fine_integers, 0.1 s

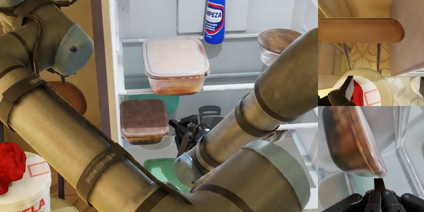R 573 -20 231, 87 50 -5, 23 -31 92, 0. L 369 285 512, 47 1 -88, -1 -100 -2, 88. Camera -576 120 1096, 82 -7 -57, -8 -100 0
57321,-2018,23076,13143,15037,18047,25,36896,28484,51150,-30346,238,-7624,8760

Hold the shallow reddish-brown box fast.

55838,-1678,22974,12714,14732,18274,0,36897,28484,51153,-30346,238,-7625,8760
